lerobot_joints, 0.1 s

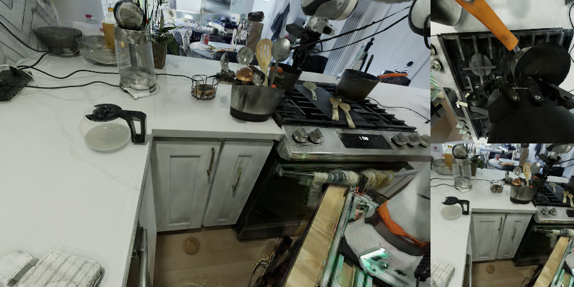R joints -5 24 -38 -86 16 108 88, 552 -400 162, 5 -4 -100, 73 -69 6, 45. Camera 262 558 379, 45 -64 -63, -73 -66 15
{"j1.pos": -5.2, "j2.pos": 24.1, "j3.pos": -38.0, "j4.pos": -86.3, "j5.pos": 15.9, "j6.pos": 108.3, "j7.pos": 88.0, "grip.pos": 51}

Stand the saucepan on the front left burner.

{"j1.pos": -6.2, "j2.pos": 26.5, "j3.pos": -37.0, "j4.pos": -88.1, "j5.pos": 17.5, "j6.pos": 113.3, "j7.pos": 85.9, "grip.pos": 51}
